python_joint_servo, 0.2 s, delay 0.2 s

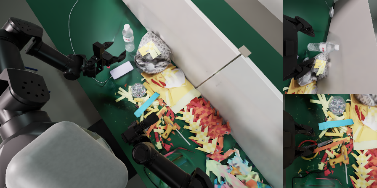R joints -65 -26 115 -123 -128 -21 -79, 239 -2 48, 18 0 -98, 0 -100 0, 36. L joints -29 81 -92 -109 71 -47 51, 418 467 139, 88 31 -35, 34 -94 1, 92. Camera 233 -11 940, 14 19 -97, 81 -58 0
right.servo_j([-1.140, -0.448, 2.007, -2.151, -2.241, -0.366, -1.381])
right.gripper.move(0.036)
left.servo_j([-0.500, 1.421, -1.605, -1.897, 1.247, -0.816, 0.888])
left.gripper.move(0.092)

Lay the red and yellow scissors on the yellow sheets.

right.servo_j([-1.165, -0.454, 2.050, -2.181, -2.257, -0.414, -1.359])
